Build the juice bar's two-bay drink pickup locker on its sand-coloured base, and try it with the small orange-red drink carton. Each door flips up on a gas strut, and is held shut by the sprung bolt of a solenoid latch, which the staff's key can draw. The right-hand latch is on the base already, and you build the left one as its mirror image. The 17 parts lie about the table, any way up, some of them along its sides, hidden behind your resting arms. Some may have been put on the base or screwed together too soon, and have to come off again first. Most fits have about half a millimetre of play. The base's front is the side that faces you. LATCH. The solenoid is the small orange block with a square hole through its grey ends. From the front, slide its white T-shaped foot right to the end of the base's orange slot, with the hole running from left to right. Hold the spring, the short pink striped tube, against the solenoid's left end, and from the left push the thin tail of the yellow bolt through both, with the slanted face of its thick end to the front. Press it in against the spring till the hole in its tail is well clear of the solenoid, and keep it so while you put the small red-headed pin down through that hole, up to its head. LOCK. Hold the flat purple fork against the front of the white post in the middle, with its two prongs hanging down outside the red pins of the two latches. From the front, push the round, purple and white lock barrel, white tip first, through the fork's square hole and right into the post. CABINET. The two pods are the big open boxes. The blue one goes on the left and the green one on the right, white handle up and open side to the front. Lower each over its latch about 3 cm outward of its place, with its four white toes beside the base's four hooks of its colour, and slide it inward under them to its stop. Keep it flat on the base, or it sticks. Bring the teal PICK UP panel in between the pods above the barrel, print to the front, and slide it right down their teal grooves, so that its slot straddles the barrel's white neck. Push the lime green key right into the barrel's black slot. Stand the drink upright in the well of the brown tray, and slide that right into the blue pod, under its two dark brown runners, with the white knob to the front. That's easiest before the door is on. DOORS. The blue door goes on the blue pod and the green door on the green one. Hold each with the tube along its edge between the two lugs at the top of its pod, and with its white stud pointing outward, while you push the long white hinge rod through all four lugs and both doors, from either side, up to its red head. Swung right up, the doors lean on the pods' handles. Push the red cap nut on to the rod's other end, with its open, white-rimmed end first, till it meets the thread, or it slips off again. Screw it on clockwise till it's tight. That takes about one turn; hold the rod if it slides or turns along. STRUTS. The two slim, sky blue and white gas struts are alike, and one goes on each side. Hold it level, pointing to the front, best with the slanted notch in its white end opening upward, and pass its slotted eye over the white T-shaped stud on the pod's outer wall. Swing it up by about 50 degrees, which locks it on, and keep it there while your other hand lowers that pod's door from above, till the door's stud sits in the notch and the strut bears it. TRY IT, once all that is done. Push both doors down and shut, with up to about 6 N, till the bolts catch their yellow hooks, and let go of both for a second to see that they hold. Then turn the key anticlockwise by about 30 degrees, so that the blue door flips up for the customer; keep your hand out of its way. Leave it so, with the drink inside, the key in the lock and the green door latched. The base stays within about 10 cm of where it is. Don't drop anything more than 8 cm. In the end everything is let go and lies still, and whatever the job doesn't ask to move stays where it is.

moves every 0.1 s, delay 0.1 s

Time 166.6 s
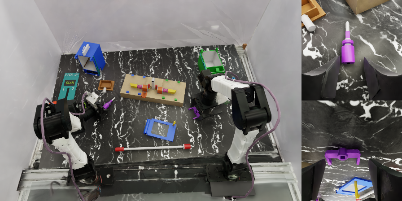C559 R555740371501600498533498406081 L437739383561533572576498436042

R498511507 L501502511502498502500
R498508507 L500502509501498502500
R498507506 L499502508500497502500
R498507506 L499502507499497502500
R499507505 L499502506499497502500
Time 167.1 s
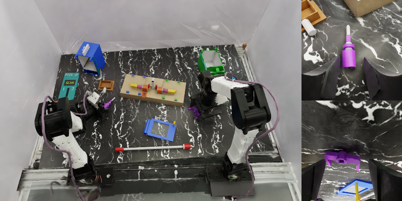C559 R555741372500600499533499406081 L438739384561532572577500436042

R499507504 L499502506499498502500
R499507504 L498502505
R499506503501500499468 L498502504499499501467
R500506502500500499468 L498502502499499501467
R500499501501500499477 L499502501499499501476
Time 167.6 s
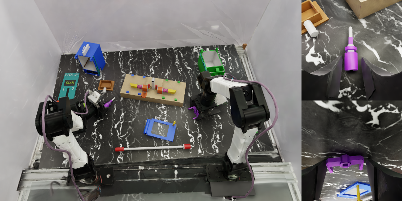C559 R555743373499600500533500406062 L438739386559533573578500437021

R501496501500500499488 L499502499499500501488
R501496501500500499488 L499502499499500500488
R501496501500500499488 L500502499499500500488
R501496501 L500502498
R501496501 L500502498
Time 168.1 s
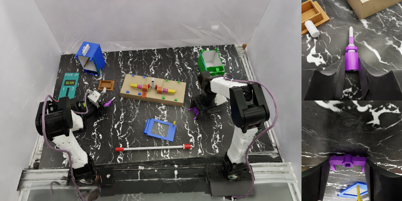C559 R555743373499600500533500406062 L438739386559533573578500437021

R501496501 L500502498
R501496501 L500502498
R501496502 L500502498
R500496503 L500502498
R500496503 L500502498
R499497502 L500501498
R499497501 L500502498
R499498500 L500501498
R499498500 L500501498
